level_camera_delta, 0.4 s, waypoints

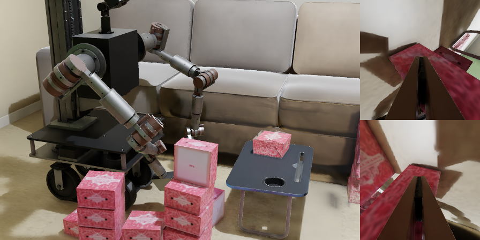R -4 1063 1836, 52 84 15, -75 36 56, 0. L 102 1060 1981, 21 69 -69, 61 -65 -46, 0. Camera 1142, 0 34 94, 100 0 0

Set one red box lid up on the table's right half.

R502444500500499499500 L503444499499501499500
